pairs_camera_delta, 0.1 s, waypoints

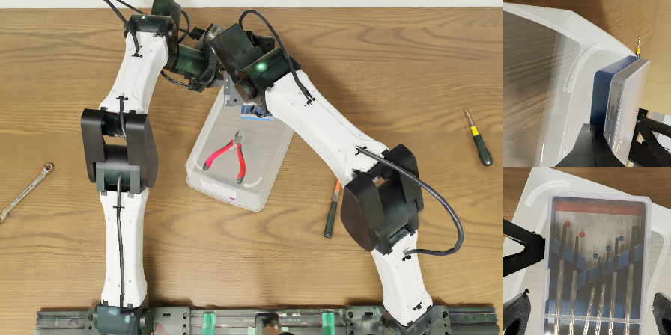R 13 -158 862, 3 -14 99, 100 2 -2, 81. L -30 -190 894, 86 18 47, 51 -28 -82, 0. Camera 898, 0 -32 -95

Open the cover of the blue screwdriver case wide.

R: position x=-1 y=+1 z=+1 rotation rx=-0.3 ry=+0.3 rz=+0.4 grip=-5 | L: position x=-1 y=+0 z=+0 rotation rx=+0.1 ry=+0.4 rz=-0.3
